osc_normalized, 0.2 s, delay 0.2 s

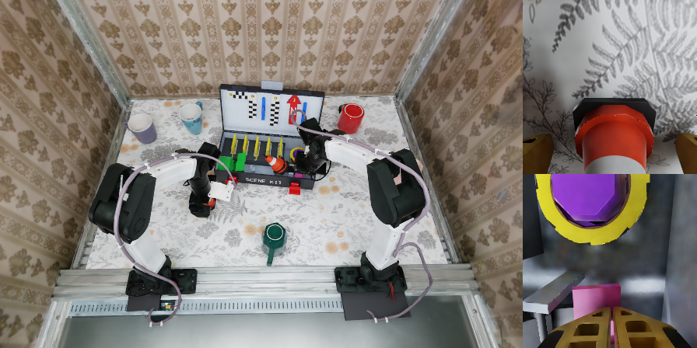R 349 -134 48, 21 16 -96, -12 -97 -19, 0. L 256 194 18, 0 0 -100, -100 9 0, 77. Camera -159 8 901, 51 0 -86, -1 -100 -1

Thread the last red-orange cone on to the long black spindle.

[0.000, 0.000, 0.000, 0.000, 0.000, 0.000, 0.99, 0.000, 0.000, 0.000, 0.000, 0.000, 0.000, 0.20]
